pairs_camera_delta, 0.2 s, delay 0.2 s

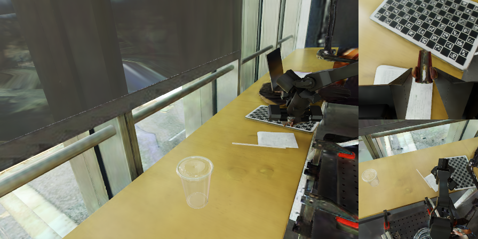R 445 14 881, 11 54 84, 99 3 -15, 31. Camera 473, -9 -91 -41

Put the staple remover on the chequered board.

position x=+81 y=-24 z=+53 rotation rx=+6.6 ry=-2.2 rz=-5.3 grip=-13
